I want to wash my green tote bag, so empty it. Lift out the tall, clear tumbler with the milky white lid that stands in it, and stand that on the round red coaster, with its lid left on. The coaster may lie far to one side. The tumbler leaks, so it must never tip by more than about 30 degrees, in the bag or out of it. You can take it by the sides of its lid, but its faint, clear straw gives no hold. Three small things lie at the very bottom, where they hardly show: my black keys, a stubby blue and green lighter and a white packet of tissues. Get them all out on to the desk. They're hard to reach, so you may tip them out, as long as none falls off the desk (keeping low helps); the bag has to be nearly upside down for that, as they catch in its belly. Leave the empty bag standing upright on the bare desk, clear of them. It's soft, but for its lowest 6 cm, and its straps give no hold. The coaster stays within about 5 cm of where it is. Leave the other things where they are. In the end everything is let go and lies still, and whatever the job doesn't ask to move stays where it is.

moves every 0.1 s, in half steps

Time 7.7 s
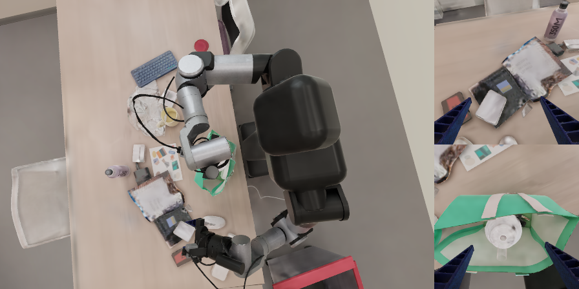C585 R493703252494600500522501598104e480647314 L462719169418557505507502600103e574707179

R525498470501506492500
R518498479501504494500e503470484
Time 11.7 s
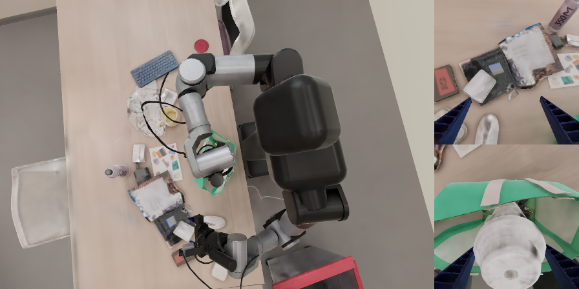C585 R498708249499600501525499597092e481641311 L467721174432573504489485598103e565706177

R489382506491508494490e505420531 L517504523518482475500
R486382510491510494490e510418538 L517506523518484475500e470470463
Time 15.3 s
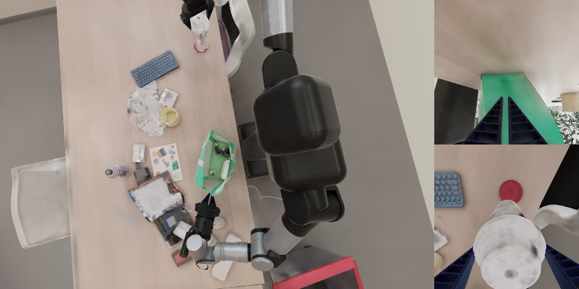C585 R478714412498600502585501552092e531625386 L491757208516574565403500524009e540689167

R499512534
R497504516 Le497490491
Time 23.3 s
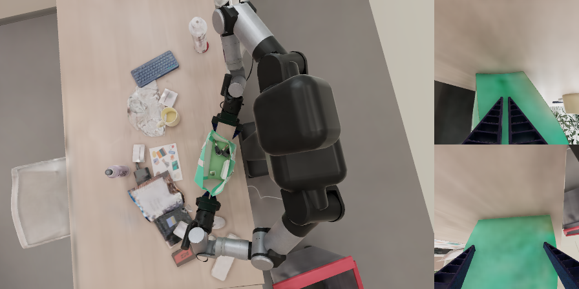C585 R508760284481574436595499470100e512663379 L492760215516574565403500523009e542690167

R489510470e501530492 L512512540
R492506472 L509510532
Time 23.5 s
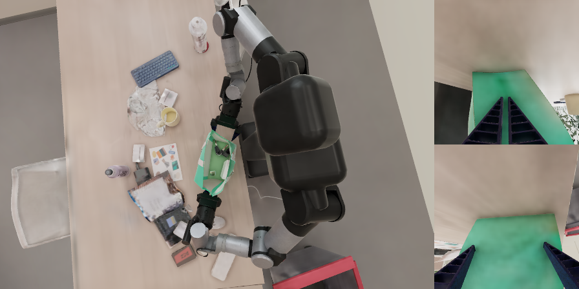C585 R507761280481574436596499470100e512666378 L493761220516574565403500523009e543692168

R492504476 L508506524
R491500478 L508502524
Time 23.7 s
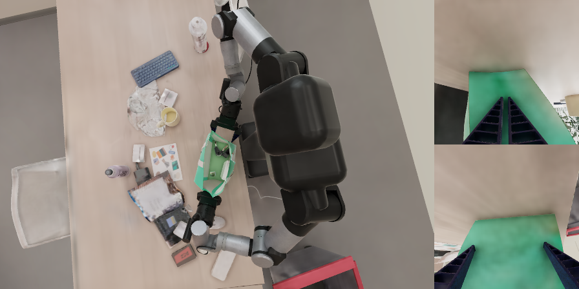C585 R506762279481575436595499470100e511667377 L493762221515575565403500523009e543692168

R493498481 L509500522
R493494483 L509498520
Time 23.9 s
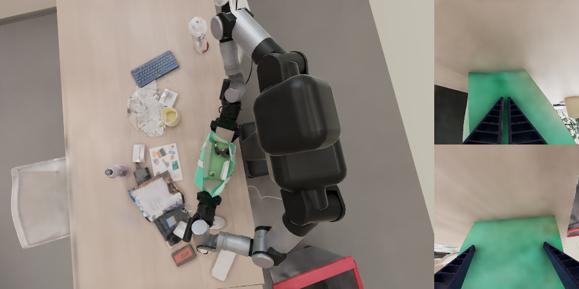C585 R506763279481575437595498470100e510668376 L492762221514576564403500522009e543692168

R492462485489498494500 L515468519506500487500
R494434485482496485500 L519438517510498475500
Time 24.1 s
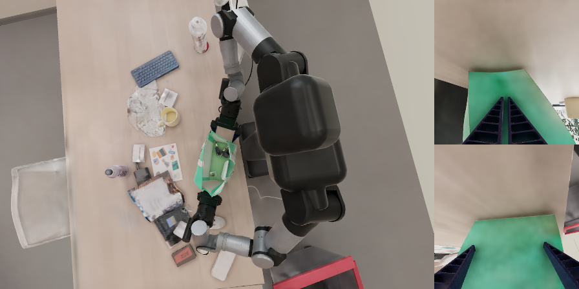C585 R507760279486574435595492470100e511665378 L494759221518574564402505521009e542691167

R489428482477496482500 L518434513515498468500
R489438478473496477500e538488526 L521448509516494464500
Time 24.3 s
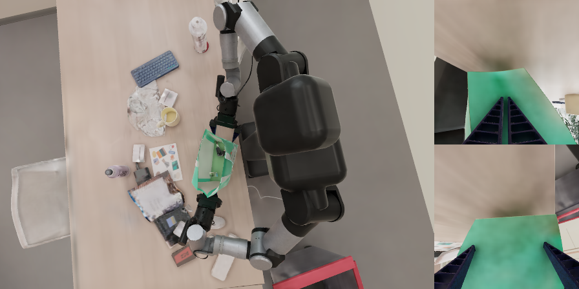C585 R507754278493570429595482473100e514662381 L495753220525570567403516519009e540690167

R491452482474496475500 L524460514516490462500
R490458484476498476500 L524464514518490462500
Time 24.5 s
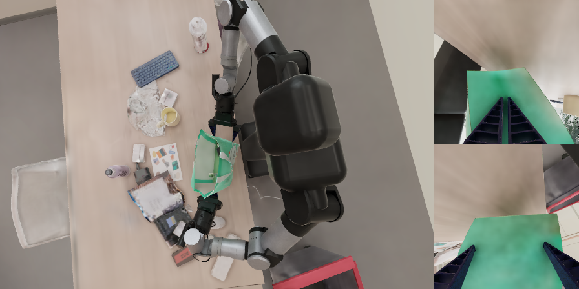C585 R508750278501564423593471476100e518662383 L497749219530563571405528515009e538689168

R492462485476498474500 L524468514518488462500e477490506
R492466485476500472500 L522470512518488462500e481488503
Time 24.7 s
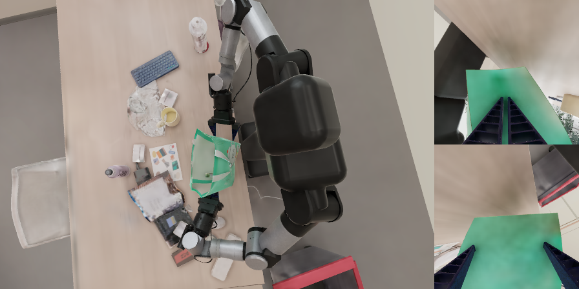C585 R508747278508558419589459480100e521664383 L499746219534555576409539512009e536688168

R491468480478502472500 L526476504516486464500
R493472483480502472500 L525478506516484464500
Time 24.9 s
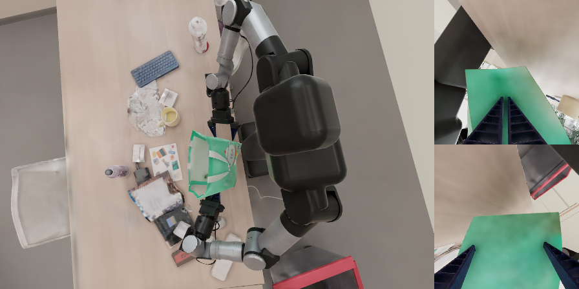C585 R508745277512553416586452482100e521666383 L501745218535550579412547510008e535687168

R494474485480502471500 L527480506516484464500
R494476487480504471500 L525480508516484464500
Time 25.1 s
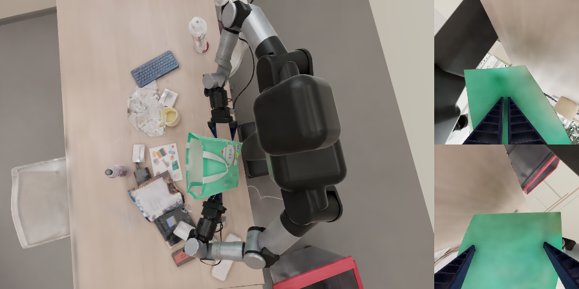C585 R508743277518546413580442485100e521668382 L503743217536542584419558506008e535688169

R494478485482504471500e508534489 L523480508516482466500
R496478485484504471500 L523480508515480468500e515504492
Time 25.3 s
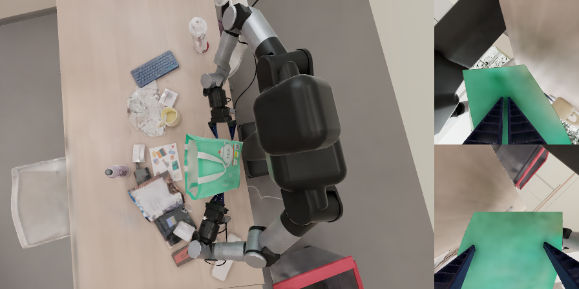C585 R509741276522537410571430489100e522671381 L506741217533531589428569503008e537689169

R495478483486506471500 L523480506517480468500e525502486
R495478481486508471500 L530486501515480468500
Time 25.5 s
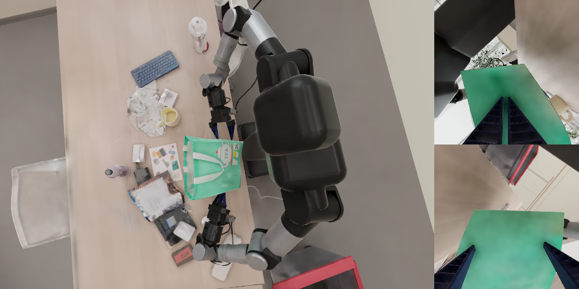C585 R509740276524531408563423491100e522674380 L508739216529524593436577500008e540689167

R497482483486508473500 L530486503515478470500
R499484484486508471500e518536489 L528486504517476472500
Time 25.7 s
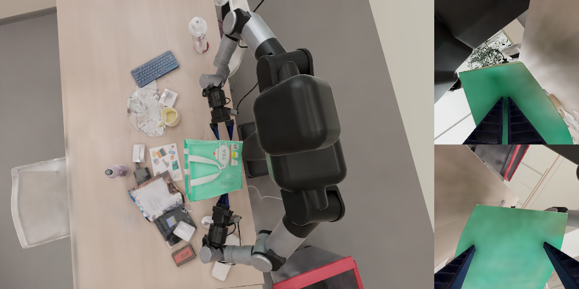C585 R509738275525525406555417492100e523676380 L511738215523517596445583498008e545690165

R501486484488508472500e524536492 L526486504517476472500
R499484484490508474500 L528486504515474472500
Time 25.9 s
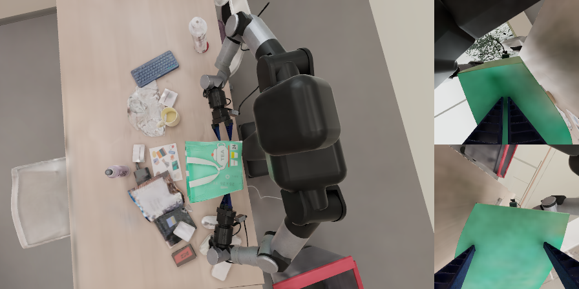C585 R509737274525520405546412494100e525679379 L513737215515511598454589497008e551691163

R501484484492508474500 L527486506514474474500e565492474
R503484484492508472500 L529486507514476474500e563488476
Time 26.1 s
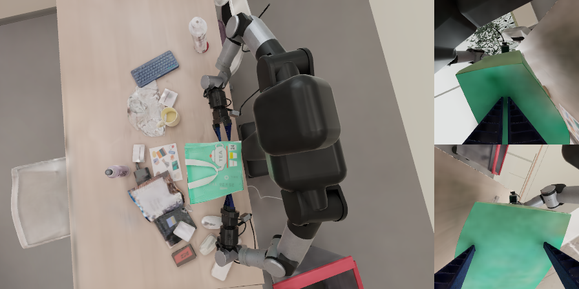C585 R509736274523516404538408494100e526680378 L515736214505506600463593497008e558690160

R507486483495508471500e523520496 L533488507513478470500
R507486483497506469500e525520498 L529486507513478470500
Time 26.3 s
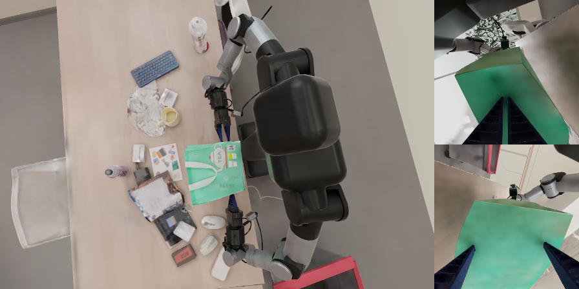C585 R509735273522512403527404494100e527682378 L518735214496502600474596497008e565688158

R505480483499504469500 L527480506513480470500
R505480483501504470500 L525478508511482469500
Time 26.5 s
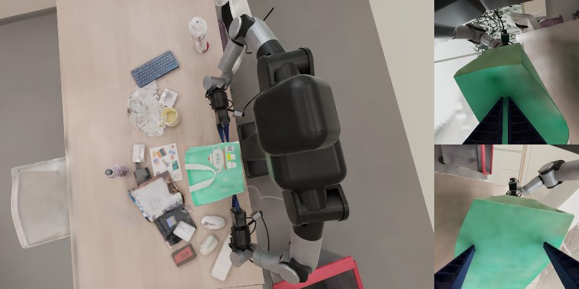C585 R510734272522511403518402493100e528682378 L519734214490500599482598498008e569686157

R507476485503500466500 L523476508511488467500
R508476485504496464500 L521474509512492463500
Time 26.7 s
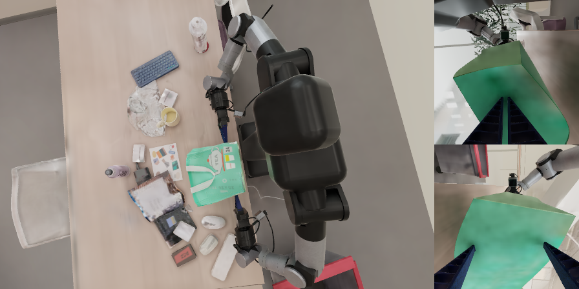C585 R510733271522510403505401491100e527681379 L521733213484500599495600500008e574683155

R506472487506494464500e496496499 L519472509512494463500
R506470487506494462500e498496502 L518470511512496463500e539482496
